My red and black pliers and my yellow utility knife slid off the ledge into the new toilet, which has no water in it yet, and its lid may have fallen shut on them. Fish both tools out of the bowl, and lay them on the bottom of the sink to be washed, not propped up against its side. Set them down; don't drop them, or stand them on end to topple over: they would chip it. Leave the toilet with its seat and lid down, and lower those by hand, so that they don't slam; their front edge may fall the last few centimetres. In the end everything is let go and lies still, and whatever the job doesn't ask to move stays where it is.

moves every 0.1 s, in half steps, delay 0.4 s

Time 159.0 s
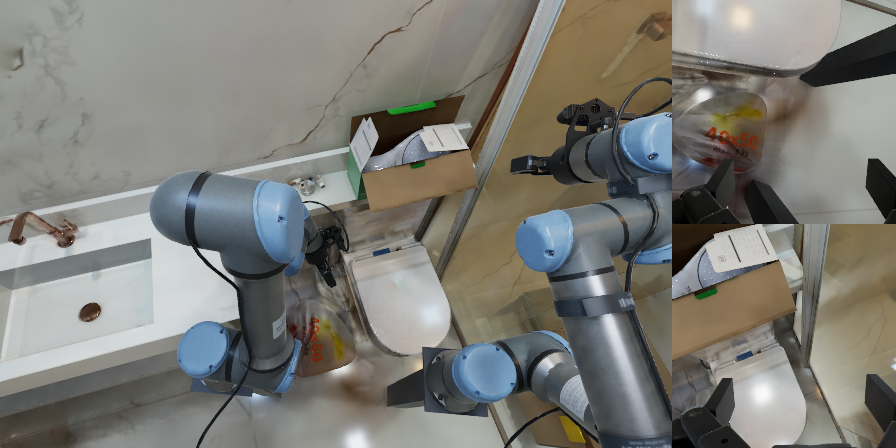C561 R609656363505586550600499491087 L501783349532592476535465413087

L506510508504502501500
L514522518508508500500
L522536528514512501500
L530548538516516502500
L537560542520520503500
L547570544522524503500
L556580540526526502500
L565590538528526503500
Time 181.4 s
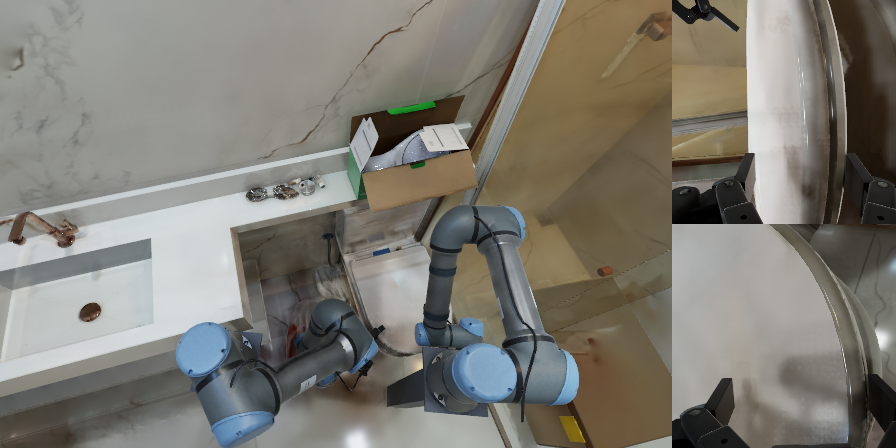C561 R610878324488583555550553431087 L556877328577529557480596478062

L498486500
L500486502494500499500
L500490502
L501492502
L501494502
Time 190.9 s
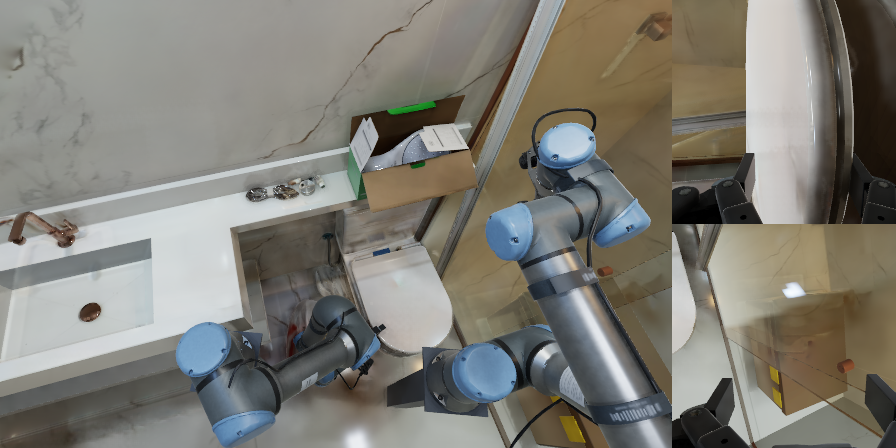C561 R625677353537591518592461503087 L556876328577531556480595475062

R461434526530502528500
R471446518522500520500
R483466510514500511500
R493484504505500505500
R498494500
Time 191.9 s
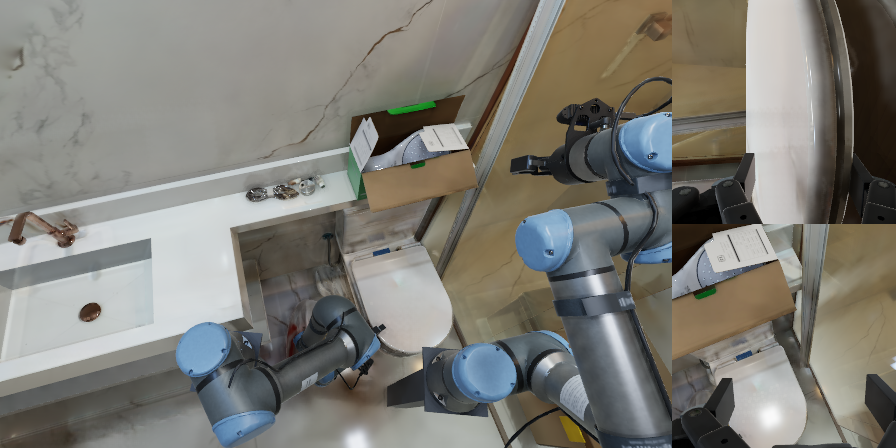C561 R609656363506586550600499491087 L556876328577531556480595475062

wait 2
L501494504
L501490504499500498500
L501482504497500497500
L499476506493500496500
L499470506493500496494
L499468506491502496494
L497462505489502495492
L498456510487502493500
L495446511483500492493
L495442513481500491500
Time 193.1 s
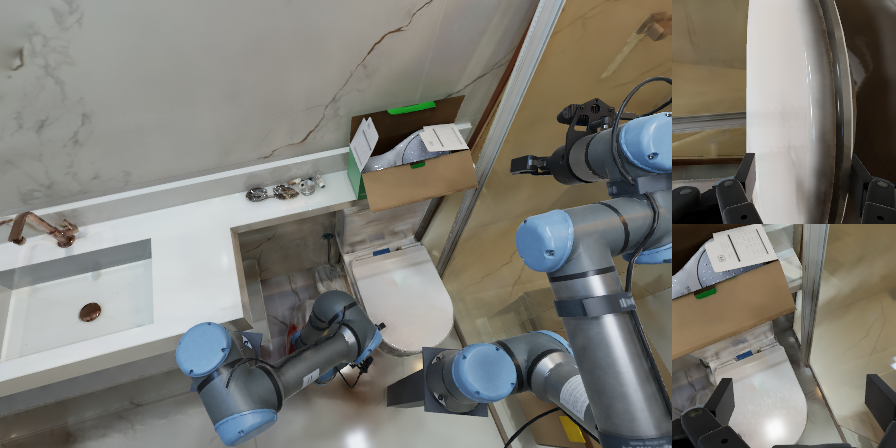C561 R609656363506586550600499491087 L555871328578532554482594471057

L493428519480500489500
L494424523478500489500
L493416529477500486500
L490416533475500486500
L489414538477498484500
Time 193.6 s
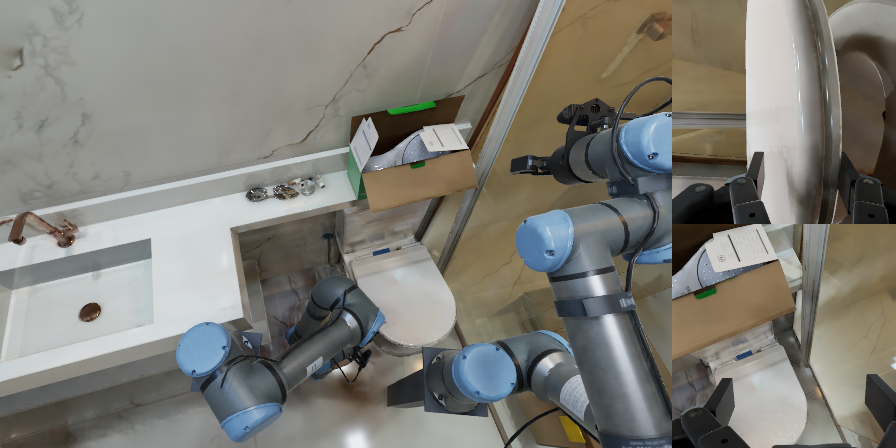C561 R609656363506586550600499491087 L554861330580534549486590460050

L488416542477496486500
L485418546477494484500
L482420549480492481500
L479424553483488477494
L478426557485484478494
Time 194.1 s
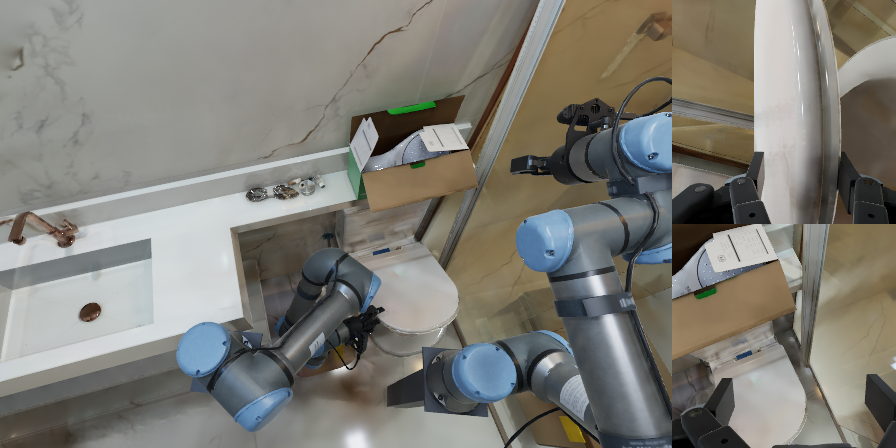C561 R609656363506586550600499491087 L552843336583534543495582444050

L479430561485480478494
L480432565485478476500
L481438570485476478500
L482440576485476478500
L485452571487478485500
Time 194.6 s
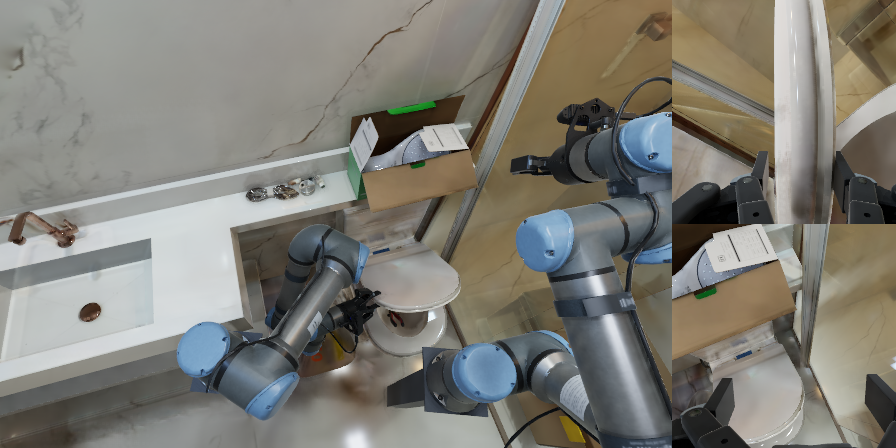C561 R609656363506586550600499491087 L548826347585528545512573432044

L487462563489482487500
L489476545492486492506
L491480537491490494506
L493486531493492494505
L494488527493494496500
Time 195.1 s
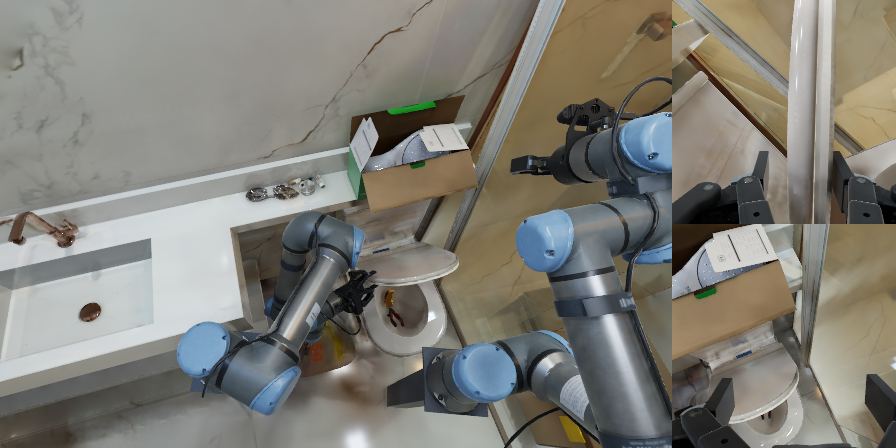C561 R609656363506586550600499491087 L545813362580520557535561429043

L494490527493494496500
L493488529492492498500
L492486533493492496500
L493490529493494496500
L494492527493494496500
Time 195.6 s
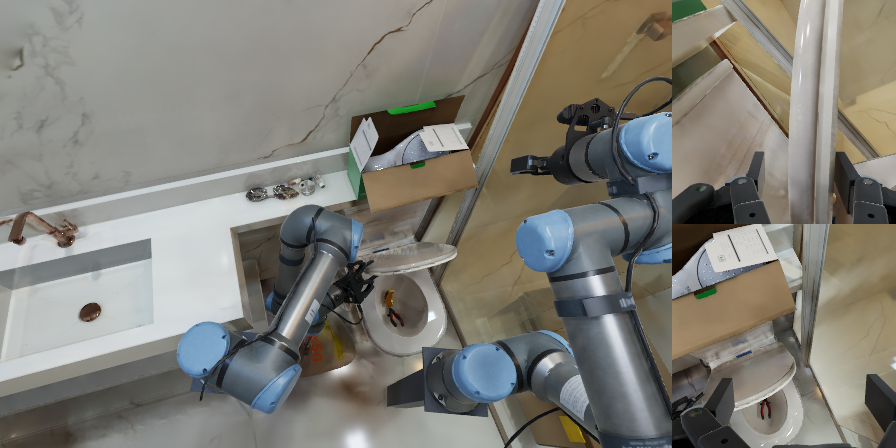C561 R609656363506586550600499491087 L543809370577520561543555428049

L493492529492494498500
L490490533492492498500
L491492529492494498500
L491492529492492498500
L493494531492492500500
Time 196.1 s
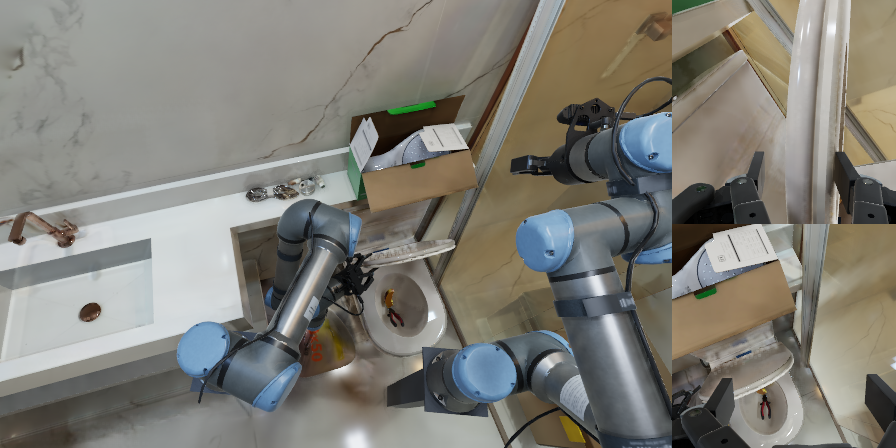C561 R609656363506586550600499491087 L542806376574521563548550428049

L492492535492492500500
L494494527492494500500
L492494527492494498500
L491496529492494498500
L490496535490492500500
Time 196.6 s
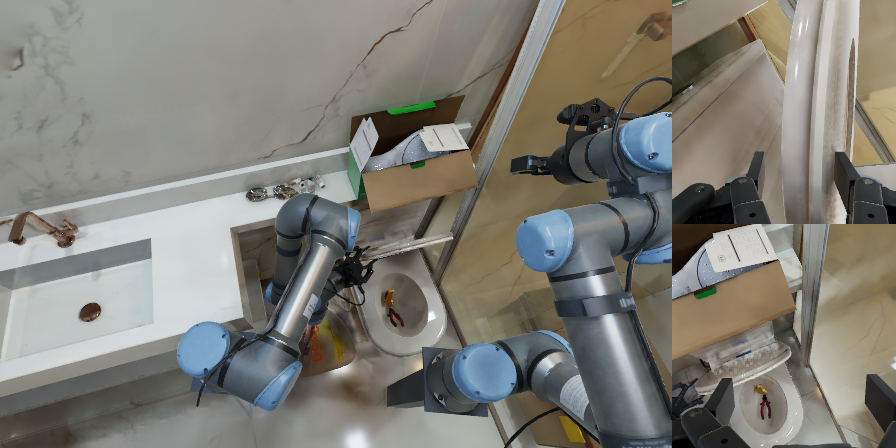C561 R609656363506586550600499491087 L540804382571524566552545428049

L491496529492494500500
L492496527492494500505
L491498529492494500505
L490498535489492502500
L492498527492494500500
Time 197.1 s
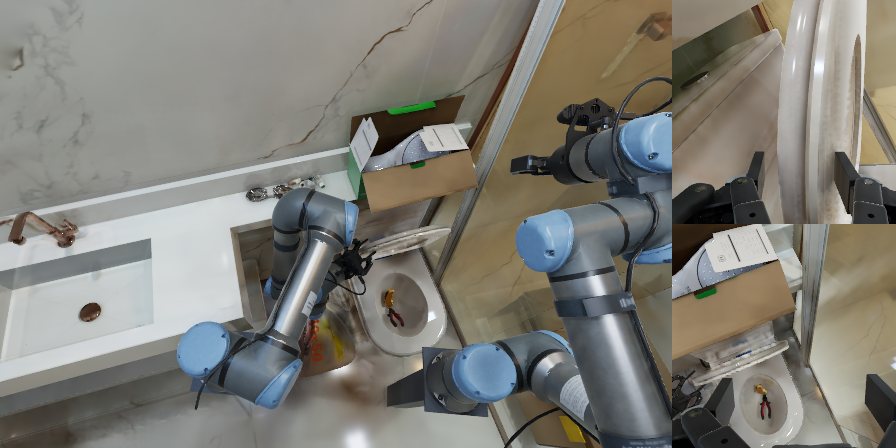C561 R609656363506586550600499491087 L539802389568528568556540428049

L492498527492494500500
L492500527492494500500
L490500535489494502500
L492502527491496502500
L492502527491496502500
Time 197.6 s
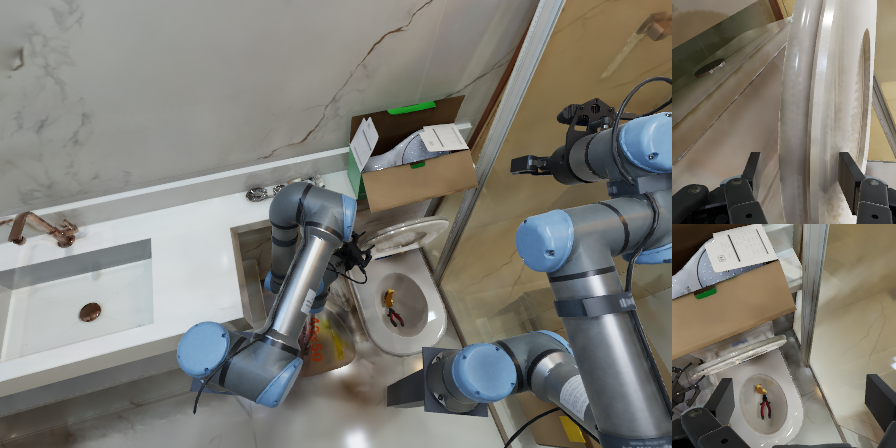C561 R609656363506586550600499491087 L537801395565531569559536428054

L492502527491494502500
L488502534489492502500
L492502527491494502500
L492504527491496502500
L491504529491496502500
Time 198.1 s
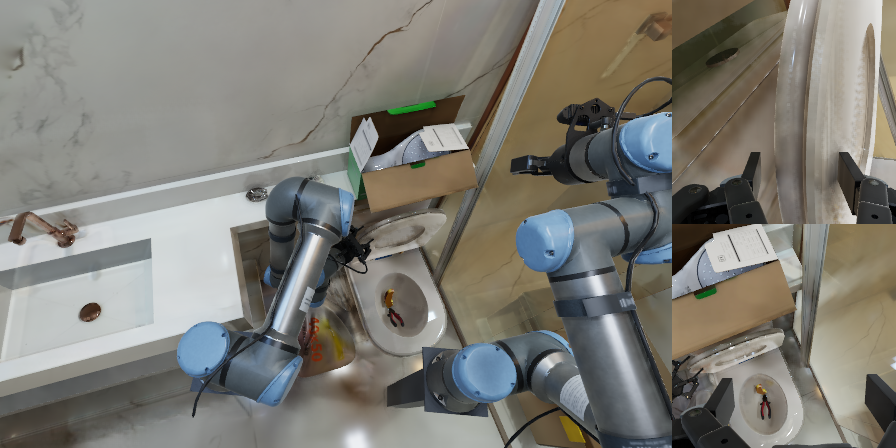C561 R609656363506586550600499491087 L536800401563536569561532428054

L488504534489496502500
L492502527491496502500
L492500508496498501509
L492498492498498501509
L486494480500500500508
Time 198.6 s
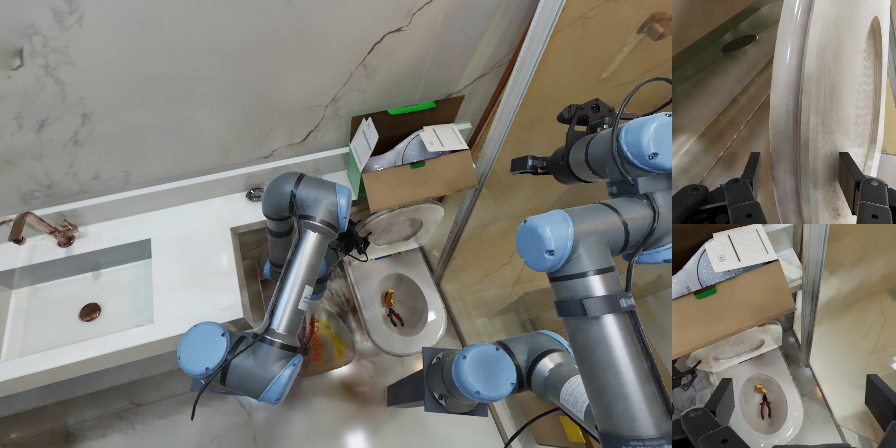C561 R609656363506586550600499491087 L534800408559542569564527428054

L483492477
L481488477
L481490475
L479488476
L480488479
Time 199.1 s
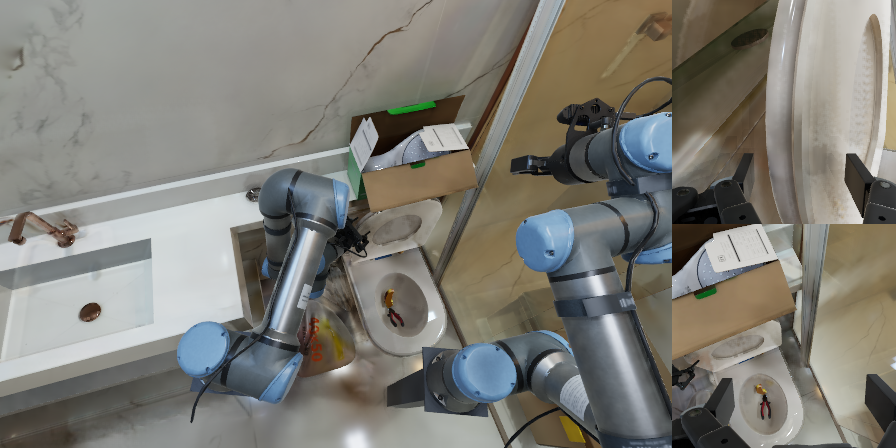C561 R609656363506586550600499491087 L532799408558543569565527428063

L480488479
L482488479
L481488477
L490494473498496500500
L499498471498492500500
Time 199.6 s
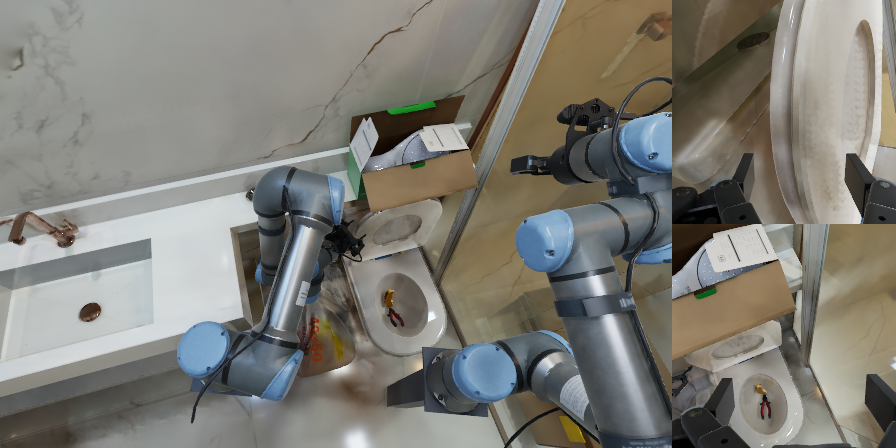C561 R609656363506586550600499491087 L528796403558543569565527428063

L507504471498490500500
L506506477500492502500
L505506479500494502500
L505506479498494501500
L506506477498494500500
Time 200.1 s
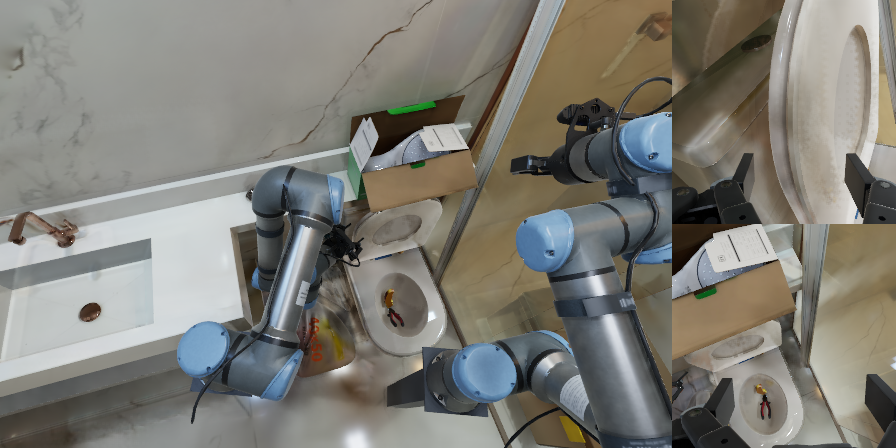C561 R609656363506586550600499491087 L526794397557543570567526430063

L505506479498494500500
L503506480500494500500
L503506480
L502506484498496501500
L503506486
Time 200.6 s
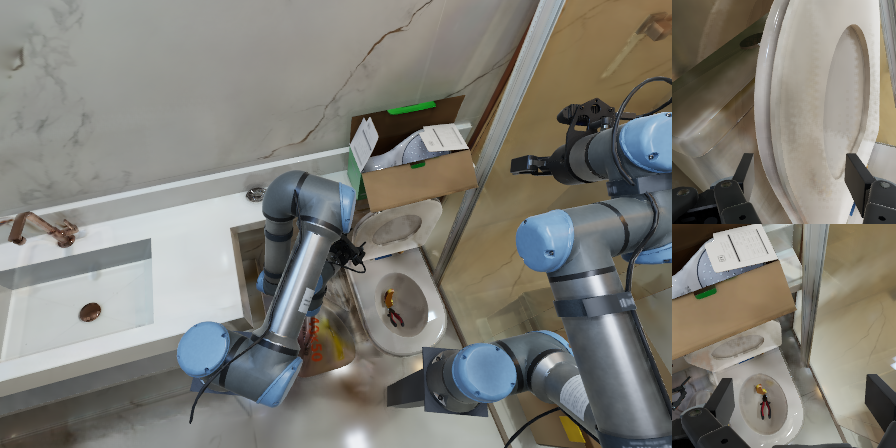C561 R609656363506586550600499491087 L527794393553543573570527434063

L503506488498496501500
L503504488
L501504488500496500500
L501506488
L503506488498496500500
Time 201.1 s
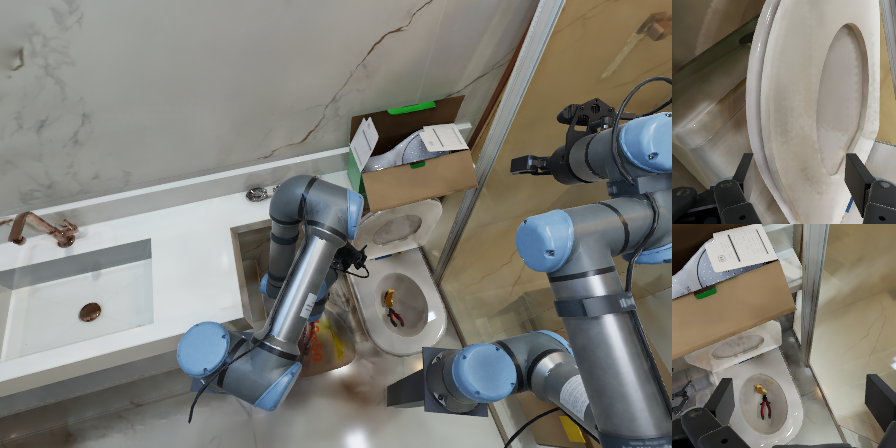C561 R609656363506586550600499491087 L527794390550543575572527436063

L502506490
L502506492
L499504494
L500504492500498502500
L500504492
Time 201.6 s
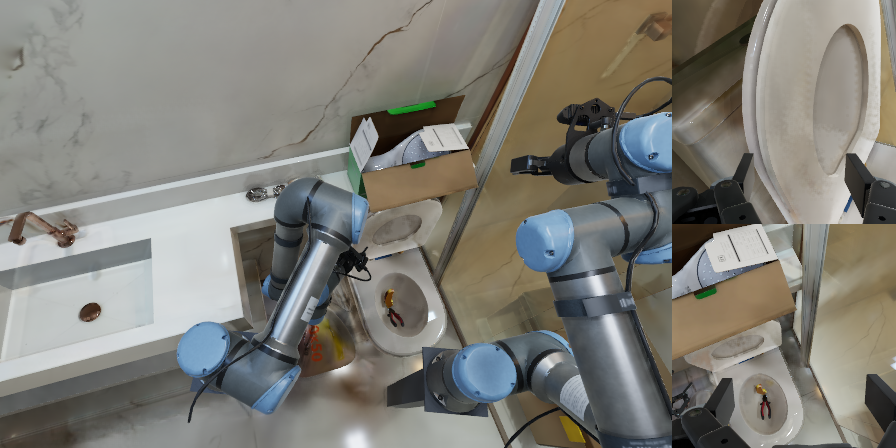C561 R609656363506586550600499491087 L528794388548543576574527438063

L502504490
L502504492498498500500
L502504492
L502504492
L502504492500498500500
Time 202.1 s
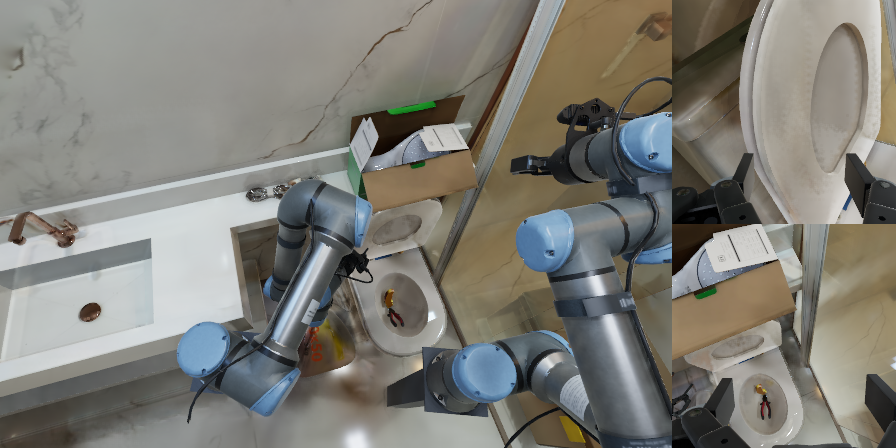C561 R609656363506586550600499491087 L528794387547543577575527439063

L500504492
L499506494
L499506496
L499506496
L499506498
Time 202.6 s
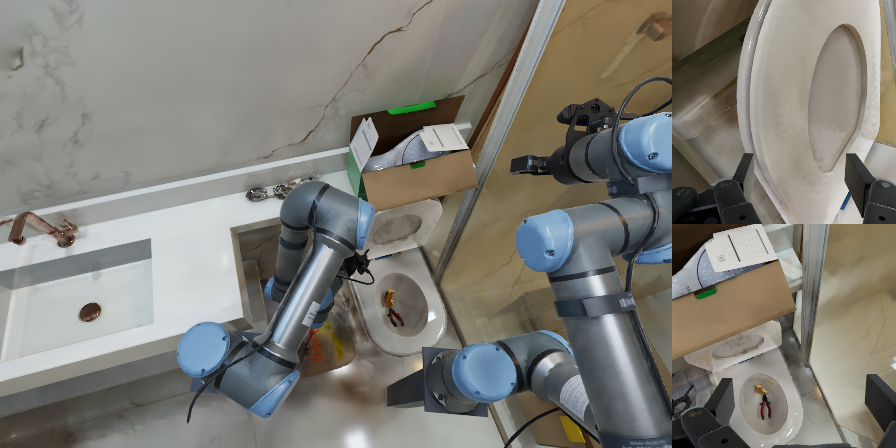C561 R609656363506586550600499491087 L529794386546543578576527440063

L499506498
L500504498
hold
hold
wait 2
L502506500500500502500
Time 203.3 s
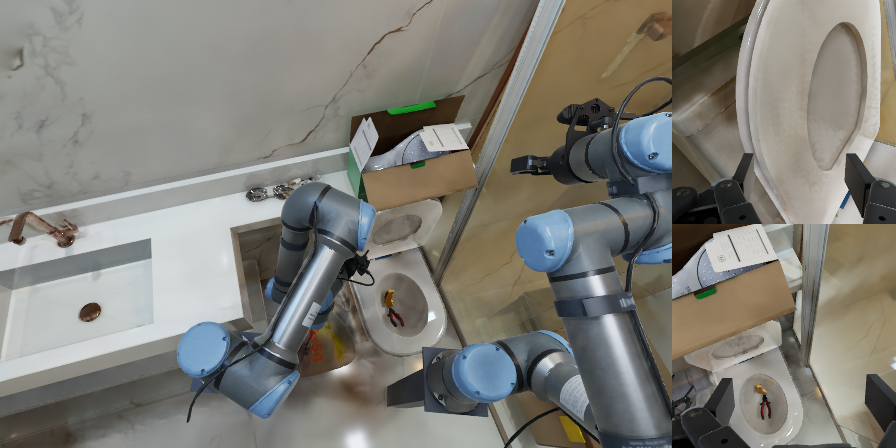C561 R609656363506586550600499491087 L529794385546543578576527441063

L510520502498504508500
L521542507498510518500
L533566508496518526500
L541586508496524534500
L550602506495530540500
L556614505495534546500
L562622500495540548500
L564628497494544550500
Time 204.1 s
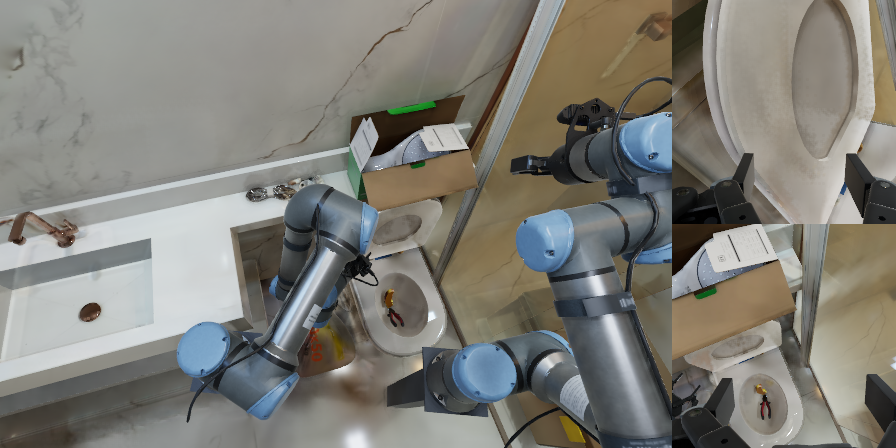C561 R609656363506586550600499491087 L533803386546550574568534435063

L566628491492550550500
L565628487492554550500
L562622480490556549500
L559616475491556545500
L556606470492558543500
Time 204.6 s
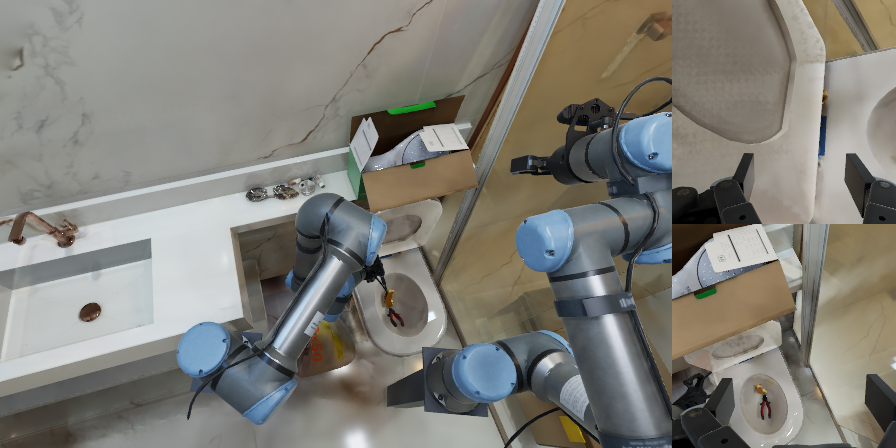C561 R609656363506586550600499491087 L546829387543569558531549418063

L549596468491556539500
L545584467492554535500
L538572468491548529500
L532558469493542523500
L525546473491534519500
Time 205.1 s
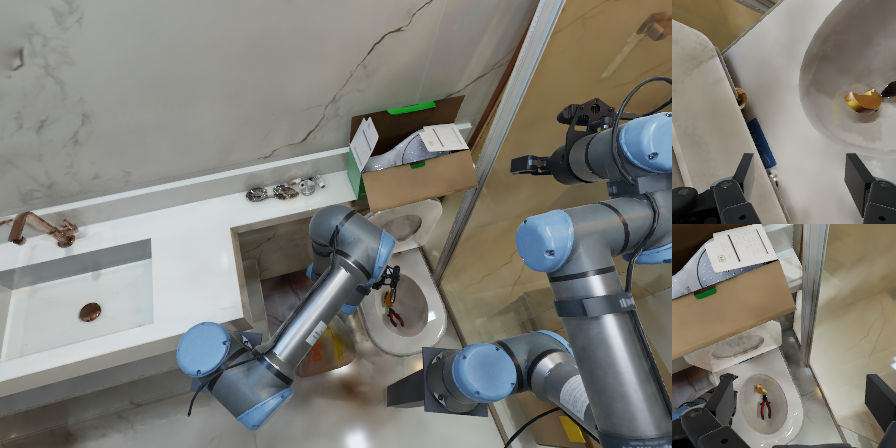C561 R609656363506586550600499491087 L559855382535587535476544414063

L517532479492526515500
L511520486496518509500
L506508493499508504500
L503504497
hold
